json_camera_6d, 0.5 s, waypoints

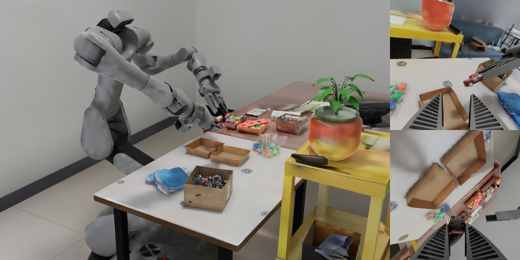R 94 -17 1906, 50 23 83, -41 -79 46, 27. L 112 -85 2046, 31 73 -61, -83 -9 -54, 46. Camera 818, 0 -94 -34
{"right": {"position": [0.094, -0.017, 1.906], "rotation": [-0.763, 0.573, 0.300, -0.408, -0.787, 0.463], "gripper": 0.027}, "left": {"position": [0.112, -0.085, 2.046], "rotation": [0.453, -0.679, -0.578, -0.834, -0.094, -0.543], "gripper": 0.046}}

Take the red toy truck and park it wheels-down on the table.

{"right": {"position": [0.099, -0.022, 1.920], "rotation": [-0.588, 0.791, 0.170, -0.710, -0.605, 0.360], "gripper": 0.020}, "left": {"position": [0.121, -0.078, 2.023], "rotation": [0.281, -0.644, -0.712, -0.960, -0.185, -0.212], "gripper": 0.046}}
